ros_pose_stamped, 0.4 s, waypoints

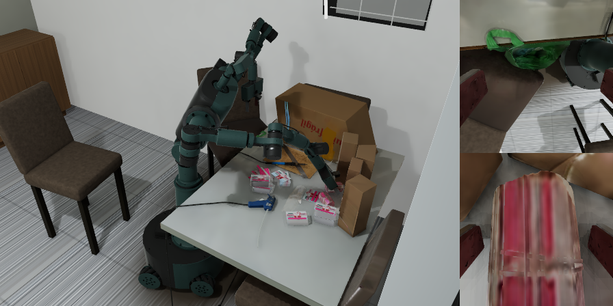R 810 -76 25, 54 16 -82, 27 -96 -1, 69. L 349 308 219, 2 -2 -100, -45 -89 1, 78. Base. Head -8 63. Camera 577 -1673 1271, -14 81 -56, 98 17 0
right_pose: {position: {x: 0.8099, y: -0.0764, z: 0.0248}, orientation: {x: -0.946, y: -0.130, z: -0.292, w: 0.045}}
right_gripper: {position: 0.0694}
left_pose: {position: {x: 0.3487, y: 0.3084, z: 0.2188}, orientation: {x: 0.972, y: -0.233, z: 0.012, w: 0.006}}
left_gripper: {position: 0.0777}
base: {forward: 0.0000, left: 0.0000, turn_left: 0.000}
head: {pan: -0.140, tilt: 1.098}

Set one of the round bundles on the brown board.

right_pose: {position: {x: 0.8098, y: -0.0769, z: 0.0251}, orientation: {x: -0.946, y: -0.131, z: -0.293, w: 0.045}}
right_gripper: {position: 0.0340}
left_pose: {position: {x: 0.3480, y: 0.3081, z: 0.2186}, orientation: {x: 0.973, y: -0.230, z: 0.012, w: 0.009}}
left_gripper: {position: 0.0780}
head: {pan: -0.139, tilt: 1.095}
